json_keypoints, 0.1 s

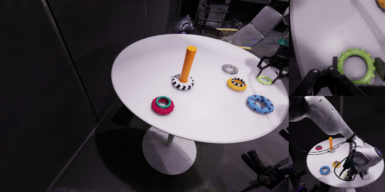R 509 -260 16, -16 47 -87, 94 34 1, 65. Camera 274 526 464, 62 -29 -73, -42 -91 1
{"arm": {"points": [528.7, -316.2, 119.5, 468.9, -274.1, 15.2, 549.3, -245.2, 15.8]}}

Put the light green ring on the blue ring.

{"arm": {"points": [529.7, -317.6, 128.5, 477.5, -272.5, 24.7, 540.4, -250.0, 24.4]}}
